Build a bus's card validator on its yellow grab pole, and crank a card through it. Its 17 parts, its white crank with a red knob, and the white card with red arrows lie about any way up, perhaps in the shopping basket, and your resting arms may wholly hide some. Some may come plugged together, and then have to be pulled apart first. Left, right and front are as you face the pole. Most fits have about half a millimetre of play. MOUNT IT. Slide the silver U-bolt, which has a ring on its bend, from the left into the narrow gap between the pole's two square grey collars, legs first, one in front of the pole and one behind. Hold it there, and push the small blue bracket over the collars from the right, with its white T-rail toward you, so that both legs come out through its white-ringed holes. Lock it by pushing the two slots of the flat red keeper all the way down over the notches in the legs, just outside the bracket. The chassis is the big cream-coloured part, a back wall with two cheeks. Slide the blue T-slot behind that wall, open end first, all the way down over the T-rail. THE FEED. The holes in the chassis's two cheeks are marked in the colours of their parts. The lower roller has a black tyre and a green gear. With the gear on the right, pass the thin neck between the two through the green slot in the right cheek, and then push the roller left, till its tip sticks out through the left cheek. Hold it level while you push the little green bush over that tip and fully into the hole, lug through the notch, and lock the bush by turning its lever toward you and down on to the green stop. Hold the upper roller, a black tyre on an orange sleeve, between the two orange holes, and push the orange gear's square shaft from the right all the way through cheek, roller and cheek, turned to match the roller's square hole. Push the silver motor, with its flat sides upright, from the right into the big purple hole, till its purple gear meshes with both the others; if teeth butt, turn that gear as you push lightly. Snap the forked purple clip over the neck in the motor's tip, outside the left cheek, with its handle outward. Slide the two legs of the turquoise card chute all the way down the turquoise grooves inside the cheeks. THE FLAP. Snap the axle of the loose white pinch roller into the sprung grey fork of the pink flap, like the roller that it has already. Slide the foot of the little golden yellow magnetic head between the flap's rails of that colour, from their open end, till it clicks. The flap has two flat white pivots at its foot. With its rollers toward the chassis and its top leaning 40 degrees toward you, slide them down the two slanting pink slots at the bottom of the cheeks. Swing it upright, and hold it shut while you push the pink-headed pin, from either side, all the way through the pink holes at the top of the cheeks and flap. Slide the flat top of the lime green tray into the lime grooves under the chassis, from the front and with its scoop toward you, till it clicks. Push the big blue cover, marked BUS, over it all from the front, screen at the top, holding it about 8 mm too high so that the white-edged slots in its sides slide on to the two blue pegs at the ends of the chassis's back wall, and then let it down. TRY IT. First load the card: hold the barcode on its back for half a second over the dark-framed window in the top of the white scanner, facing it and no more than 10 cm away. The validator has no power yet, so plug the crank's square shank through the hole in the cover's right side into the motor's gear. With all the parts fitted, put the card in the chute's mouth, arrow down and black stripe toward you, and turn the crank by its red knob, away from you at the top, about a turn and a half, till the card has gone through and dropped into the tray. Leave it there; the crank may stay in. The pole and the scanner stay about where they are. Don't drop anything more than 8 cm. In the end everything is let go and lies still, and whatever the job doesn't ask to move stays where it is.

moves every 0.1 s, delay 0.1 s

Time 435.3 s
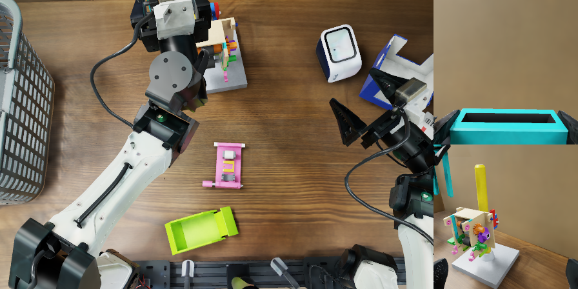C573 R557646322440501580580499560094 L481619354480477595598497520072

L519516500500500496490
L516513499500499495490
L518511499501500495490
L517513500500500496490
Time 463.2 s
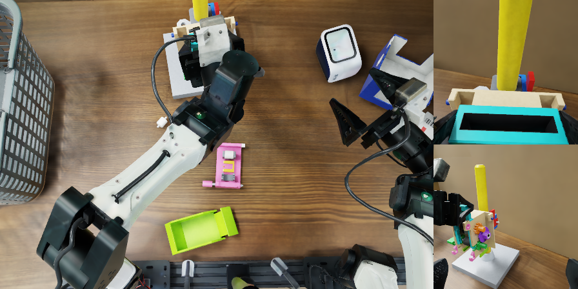C573 R557646322440501580580499560094 L494658355481526595598494521072

L503523499494502502500
L503523499494502502500
L500500500500500500500
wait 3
L500499500500499500500
L501497500500498500500
L501497500500497500500
L500496500500496500500
L500498500500496500500
L500500500500496500500
hold
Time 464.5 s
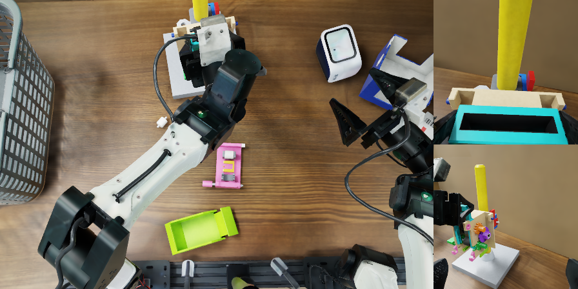C573 R557646322440501580580499560094 L494658355480527594597495522072

L499501501501498500500
L499502501501500500500
L499503500500501500500
L499503500500503500500
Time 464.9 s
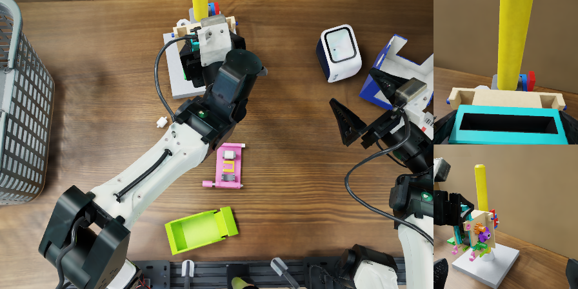C573 R557646322440501580580499560094 L494658355480527594597495522072

L499503500500505500500
L500504500500503500500
L501504500499501500500
L500504501498499500500
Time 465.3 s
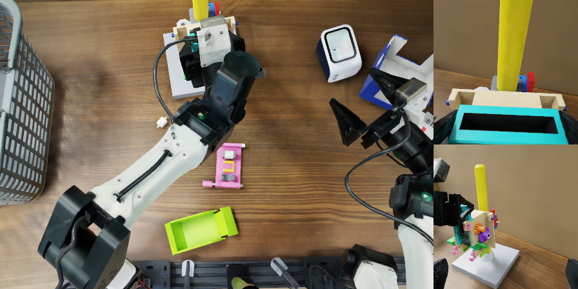C573 R557646322440501580580499560094 L494658355480525595597494522072

L500504501498497500500
L500504501499496500500
L500504501499496500500
L499505501499498500500
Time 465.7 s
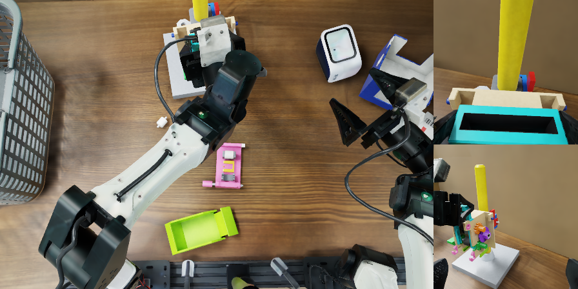C573 R557646322440501580580499560094 L494658355479526594597494523072

L498505501499500500500
L499506501
L499506501499502501500
L499506501
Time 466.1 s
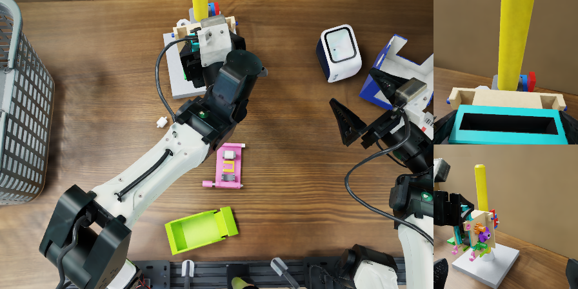C573 R557646322440501580580499560094 L494658355479526594597494523072

L499506501
L499506501
L499506501
L499506501
L499506501
L499506501
L499506501
L499506501
L499506501
L499506501
L499506501
L499506501
L501506500
L503505499499500501500
L501507500498501501500
L500509500498502502500
L501511500497502502500
L503514499496501503500
L503515498496500503500
L504516498495499503500
L503516498495501503500
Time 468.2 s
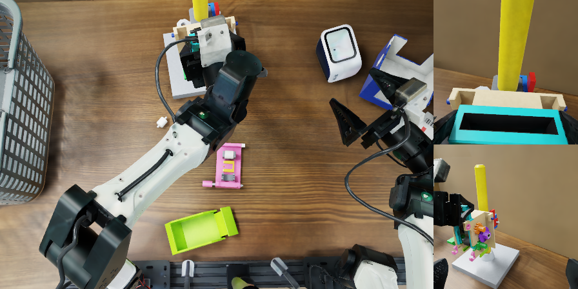C573 R557646322440501580580499560094 L494658355479526594597494523072

L502516499496502503500
L501517499496503503500
L501517499496503503500
L502517499497502503500
